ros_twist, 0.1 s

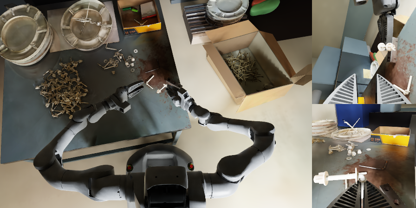R 594 -46 94, 73 56 -39, 60 -80 -2, 5. L 564 112 193, 60 -76 -25, -33 5 -94, 35. Camera 4 30 1389, 34 0 -94, -2 -100 0

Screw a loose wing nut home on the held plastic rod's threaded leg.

right_twist: {linear: {x: -0.013, y: -0.019, z: 0.004}, angular: {x: -0.12, y: -0.09, z: -0.02}}
right_gripper: {position: 0.000}
left_twist: {linear: {x: -0.001, y: -0.002, z: -0.004}, angular: {x: 0.00, y: 0.00, z: 0.00}}
left_gripper: {position: 0.037}
